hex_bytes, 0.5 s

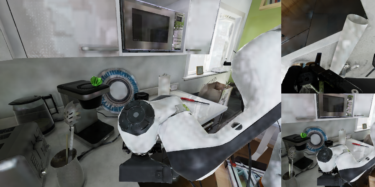R 9 406 347, 5 86 51, -100 3 5, 88. Camera 515, 0 36 93, 100 0 0

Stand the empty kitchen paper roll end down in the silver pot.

87F8A480783F7D08E8009
